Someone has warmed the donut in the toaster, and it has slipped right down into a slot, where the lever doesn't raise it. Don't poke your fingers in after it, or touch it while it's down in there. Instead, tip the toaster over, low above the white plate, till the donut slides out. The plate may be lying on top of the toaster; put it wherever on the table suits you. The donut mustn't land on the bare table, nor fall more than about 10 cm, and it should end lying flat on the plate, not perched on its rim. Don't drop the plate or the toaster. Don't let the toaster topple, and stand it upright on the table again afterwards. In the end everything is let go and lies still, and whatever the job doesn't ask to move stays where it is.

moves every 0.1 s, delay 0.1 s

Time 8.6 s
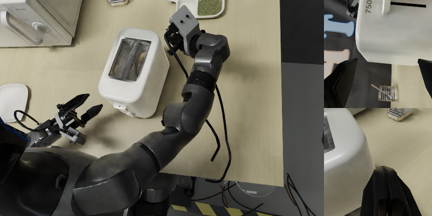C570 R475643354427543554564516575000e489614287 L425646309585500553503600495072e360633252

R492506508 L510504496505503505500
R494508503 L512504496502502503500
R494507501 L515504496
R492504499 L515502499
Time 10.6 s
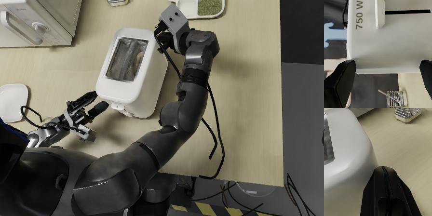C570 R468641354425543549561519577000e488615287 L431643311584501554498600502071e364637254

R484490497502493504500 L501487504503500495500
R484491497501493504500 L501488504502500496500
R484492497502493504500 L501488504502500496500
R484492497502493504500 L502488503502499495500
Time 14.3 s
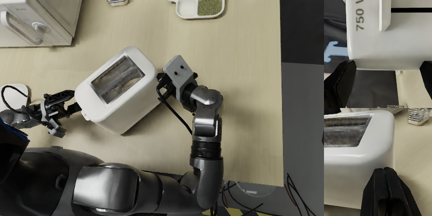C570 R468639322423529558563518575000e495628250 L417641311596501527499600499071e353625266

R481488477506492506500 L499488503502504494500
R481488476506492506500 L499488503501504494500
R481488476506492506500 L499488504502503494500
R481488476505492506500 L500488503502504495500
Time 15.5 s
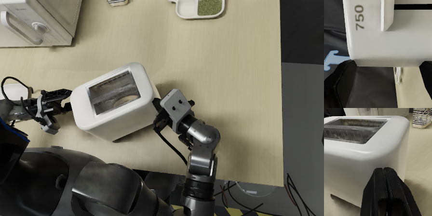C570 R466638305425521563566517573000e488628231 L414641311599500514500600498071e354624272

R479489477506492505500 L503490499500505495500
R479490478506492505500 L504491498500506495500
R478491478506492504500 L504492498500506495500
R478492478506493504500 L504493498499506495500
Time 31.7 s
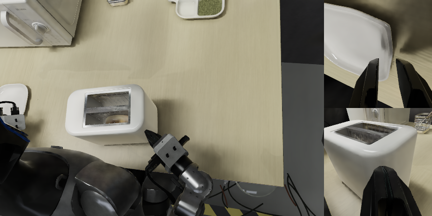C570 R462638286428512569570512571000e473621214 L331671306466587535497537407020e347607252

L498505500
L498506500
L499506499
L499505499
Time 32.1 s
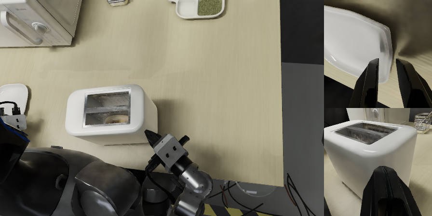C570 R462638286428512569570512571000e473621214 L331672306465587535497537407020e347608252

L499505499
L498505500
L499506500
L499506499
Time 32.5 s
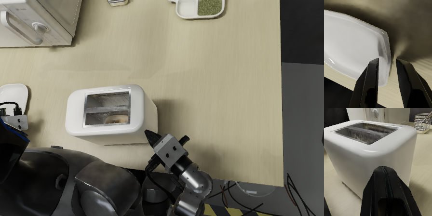C570 R462638286428512569570512571000e473621214 L330674307465587536497537407020e347609253

L500500500500500500500
L500500500
hold
hold
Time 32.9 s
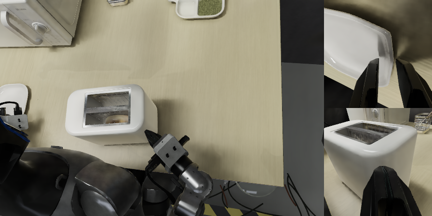C570 R462638286428512569570512571000e473621214 L330674307465586536497538407019e347609253

hold
L500500501500500500480
L500500500500500500480
L500500500501500500493
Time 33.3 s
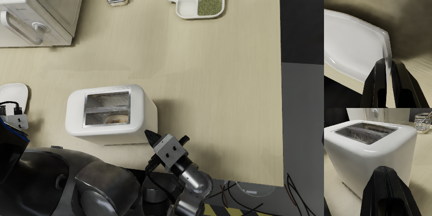C570 R462638286428512569570512571000e473621214 L330674308465586537497538408005e347609253

L500501499500500500495
L500500500500500500495
L500501499500500500495
hold
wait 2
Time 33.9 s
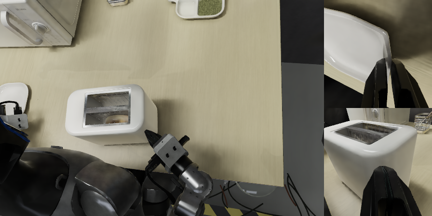C570 R462638286428512569570512571000e473621214 L330673308465586537496539408005e347609252

hold
L500492498505500500495
L500483497510500500495
L501475500514500500495
L502470506517501500495
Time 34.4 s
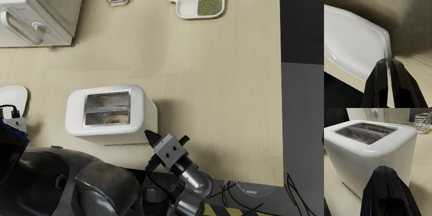C570 R462638286428512569570512571000e473621214 L330671304465584542498544410004e348608248

L502478508512502500500
L501486509508502501500
L501491510505502501500
L501494507503501501497
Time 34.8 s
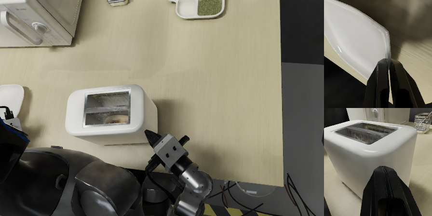C570 R462638286428512569570512571000e473621214 L330667305465580549498552414003e348606244

L500495506
L500495505
L500496503
L500497503
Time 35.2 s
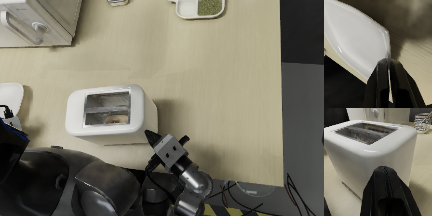C570 R462638286428512569570512571000e473621214 L330665306465579551498553415003e348606244

hold
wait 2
L502501502500502500497e500501501
L508502508501505499497e500504502
L518505515502510497497e500508505
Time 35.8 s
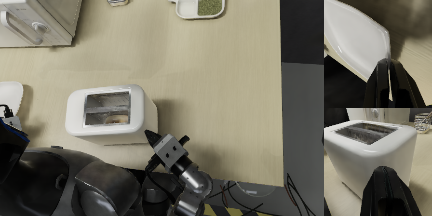C570 R462638286428512569570512571000e473621214 L331665308466578553496554416003e348607245

L529509522502515495497e500513509
L539512526502520494497e501516512
L549512530503525493497e501519515
L557512529502529493497e502520518
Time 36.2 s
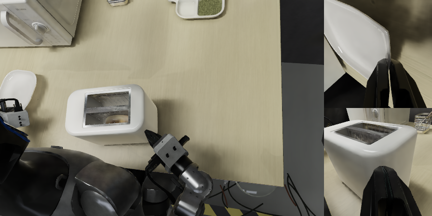C570 R462638286428512569570512571000e473621214 L344667319485576563481560423003e349612249

L563511528502533494497e503519522
L567509525502536496497e504518526
L569507520501537497497e505516528
L568506513500538499497e506514530
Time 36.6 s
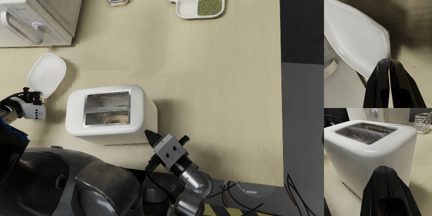C570 R462638286428512569570512571000e473621214 L366667331516572568455567440003e350619258

L565505507499537501497e507511530
L559505502499536503497e507508530
L551504498499534505497e508505529
L542504494498531506497e507502527
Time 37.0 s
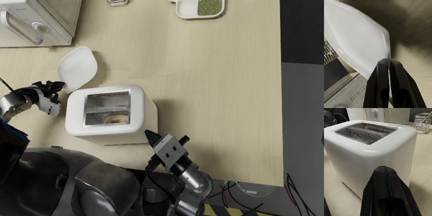C570 R462638286428512569570512571000e473621214 L386667335541571557431565468003e352622269

L533504492498527507497e507500524
L525503493498523506497e506499520
L518502494498517505497e505498516
L512502495498511503497e503499510
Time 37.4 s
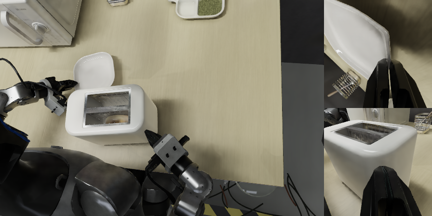C570 R462638286428512569570512571000e473621214 L395667334549576543420559488003e354622276

L507501496498506501497e502499505
L504499498
L505498500
L505497501
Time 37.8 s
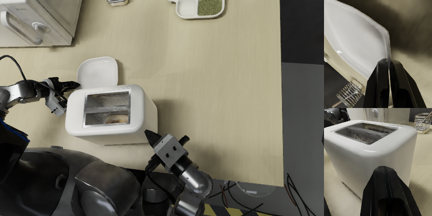C570 R462638286428512569570512571000e473621214 L396668333549577540418557491003e355622278

L504497501
L503498500
L502498500
L502498500
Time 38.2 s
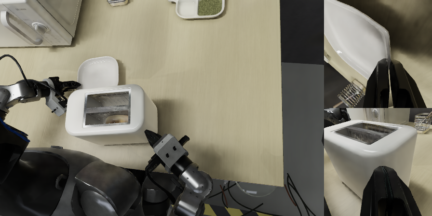C570 R462638286428512569570512571000e473621214 L396668333550577540418557492003e355622278

hold
hold
hold
L502500501500501500497
L503501502500503500497
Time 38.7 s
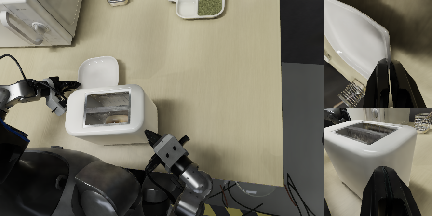C570 R462638286428512569570512571000e473621214 L397668333551577539419558492003e355622279

L503503502500504500497
L502505501500504500497
L501505501
L501504501500503501497
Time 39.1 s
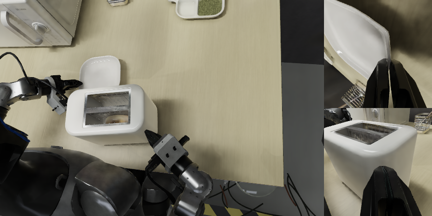C570 R462638286428512569570512571000e473621214 L398668334553576537419559495003e356622281

L502504502500504501497
L503505502500504501497
L503506501499504501497
L501505500499503501497
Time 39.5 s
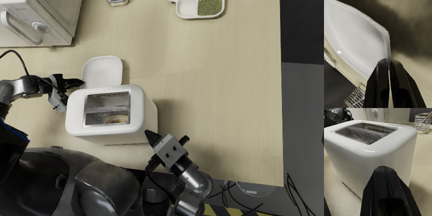C570 R462638286428512569570512571000e473621214 L399669335554576535419558499003e357622283

L501504501500503501497
L502504501500504500497
L503504502500504500497
L502505502500504501497
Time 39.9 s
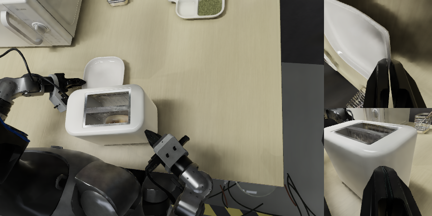C570 R462638286428512569570512571000e473621214 L400669335556576533419559503003e358623284

L501505501500503501497
L501505501500503501497
L502504501499504501497
L503504502500504501497
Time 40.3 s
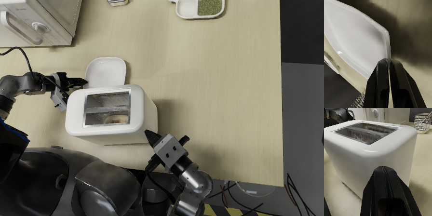C570 R462638286428512569570512571000e473621214 L401670336557576530419558506003e360623286

L502505501500504501497
L501506501500503501497
L501506501
L501506501499502500497
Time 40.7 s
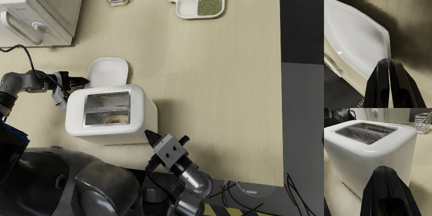C570 R462638286428512569570512571000e473621214 L402672336558576528419558509003e361623288

L501506500
L500506500
L500505500
L499505500
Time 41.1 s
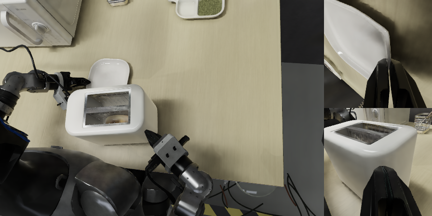C570 R462638286428512569570512571000e473621214 L402673336559576527420559509003e362623289

L499506501
L499506500
L499505499
L498505499
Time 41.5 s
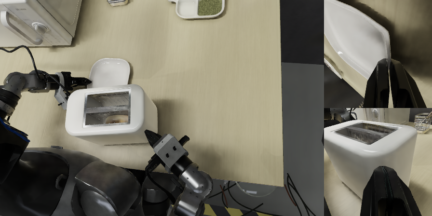C570 R462638286428512569570512571000e473621214 L403673337560575528420560510003e362623289

L498505498
L498505498
L498505498
L498505498
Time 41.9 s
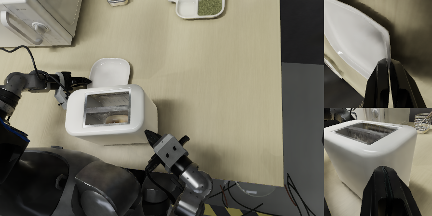C570 R462638286428512569570512571000e473621214 L403673337560575528421560510003e362623289

L498504498
L499504498
L500500500500500500497
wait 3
R500501500500501499500e500500500
R502504502499501498500e502499500
R504507505499502495500e505499501
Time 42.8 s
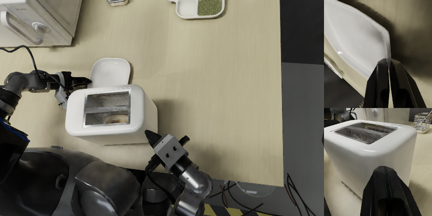C570 R462639286429513569570512570000e474621214 L403674337560575528421560510003e362623289

R506511508499503493500e508499502
R509515509498505490500e510498502
R511517511498506488500e512497503
R513519513498506486500e514496504
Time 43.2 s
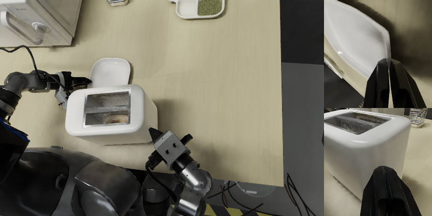C570 R465643289434522572575506566000e477620215 L403674337560575528421560510003e362623289

R515520514499506485500e516496506
R517520514501506483500e517495506
R518519514502506481500e517494507
R519518514504506480500e518493508
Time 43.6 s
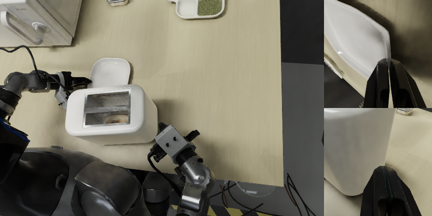C570 R471650294446535576579491561000e483618217 L403674337560575528421560510003e362623289

R518515513505505479500e519492509
R517511512507503479500e519491510
R516507512509502479500e519490511
R514504511511500479500e518490512
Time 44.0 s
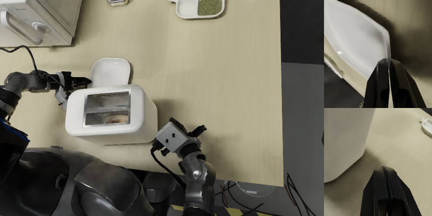C570 R478654299459541582576466555000e490614220 L403674337560575528421560510003e362623289

R511501509512499480500e518489513
R508497507513497482500e517488513
R506494505514496484500e516488514
R503492503514494486500e515488514
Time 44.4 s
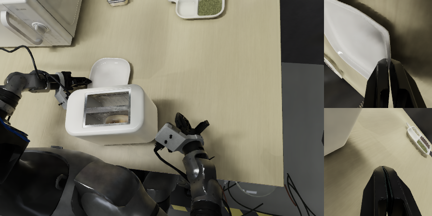C570 R482654302467537587565442549000e496610225 L403674337560575528421560510003e362623289

R501491500513493488500e514487514
R500490498513492490500e512487514
R499490496512492492500e511487514
R498489494511491494500e510488514
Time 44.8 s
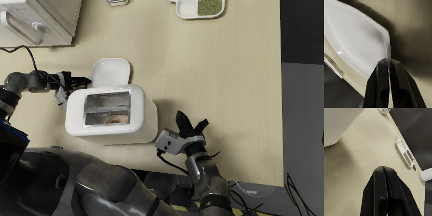C570 R482650301463527589552427544000e501605230 L403674337560575528421560510003e362623289

R498490492510492495500e508488513
R499490491508492497500e507489512
R500491491507492498500e506489511
R501491492506493498500e505490510
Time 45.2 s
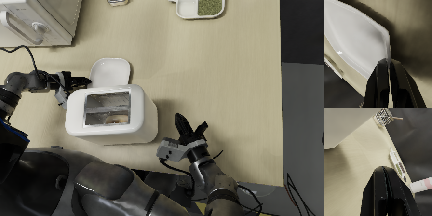C570 R481646298455520587545420541000e503601234 L403674337560575528421560510003e362623289

R501493493504494498500e504492509
R501495494503496499500e503493507
R501496495502497499500e502495506
R502498497e501497504
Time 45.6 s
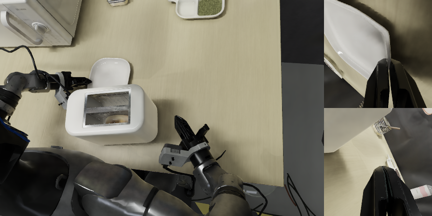C570 R481644296451516586542418540000e504599236 L403674337560575528421560510003e362623289

R502499499e501498502
hold
hold
hold
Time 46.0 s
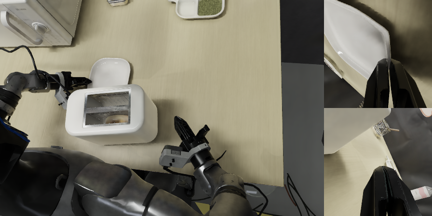C570 R481643296451516586542418539000e505598237 L403674337560575528421560510003e362623289

hold
hold
hold
hold
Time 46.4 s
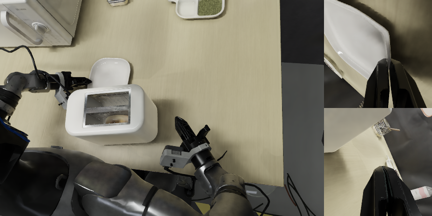C570 R481644296450516585541418540000e505598237 L403674337560575528421560510003e362623289

hold
R499501502504499498540 L500500500500500500540
R497502503508498495540 L500500500500500500540
R497504503509498494540 L496496501500500500540
R498504502508498494540 L488496500499499503540
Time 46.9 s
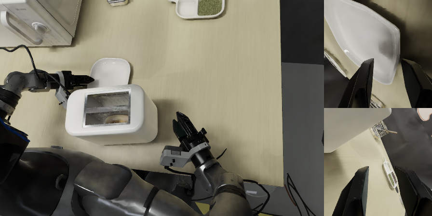C570 R480644297449512585537414534044e504601236 L405671338564572528423563512044e362623289

R499503502507499495537 L484495498498499503529
R500503501505499496521 L485498497498499503514
R499503502506499496506 L488496494498499500500
R499503502507499495500 L490493492500499496500
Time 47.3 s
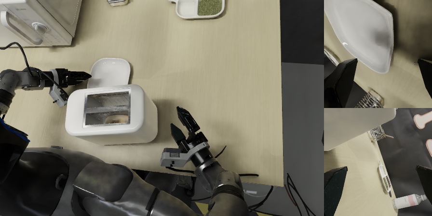C570 R480645297448508585532410528080e503604236 L400669338561574529421561511072e360621288

R498503502507499495500 L492489491501499494500
R499503502507499495500 L498486491503500490500
R499502502507499495500 L502484491504500487500
R499502501507499495500 L503482492505499485500
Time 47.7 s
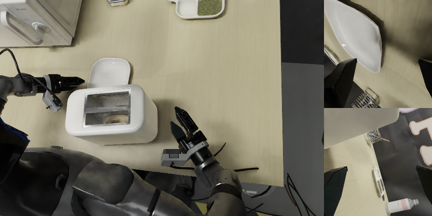C570 R479645298447503585527406521080e503607236 L396668332565570529425565509073e356620284

R499502501506499496500 L504482496506499487500
R499502502506499496500 L504481497506498487500
R499502502506499496500 L503482495507498487500
R498502501506499496500 L502482493507498486500
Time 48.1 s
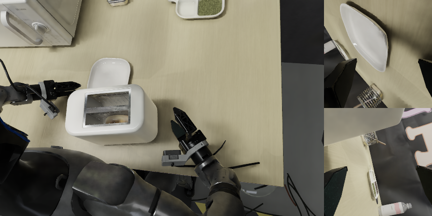C570 R478646299445499584522404514080e502610236 L395666328572561532433574510073e353619278

R498502501506500497500 L503481495507498486500
R499501501506500497500 L503481495507498486500
R499501502506499496500 L501482493507497486500
R499501502506499496500 L501483492507497486500
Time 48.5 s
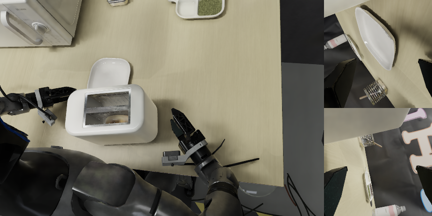C570 R478646299444496583518402508080e501612236 L395663323579549537444582511073e351618272

R498501501506499497500 L501483494507497487500
R499502501506499497500 L501483494507497488500
R499502501506499496500 L500484492507497488500
R499502501506499496500 L500484491507497487500
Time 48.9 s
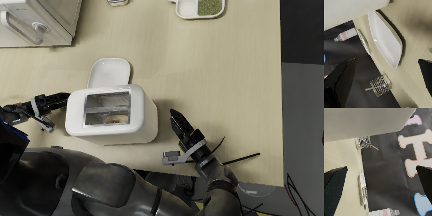C570 R477647299442492581515401501080e501614237 L394661318583538542454588513073e349618266

R498501501506499496500 L500484491507497487500
R499500501505499498500 L501488495505498491500
R499500501505499498500 L500489494505497492500
R499501501505499497500 L500489491505497491500
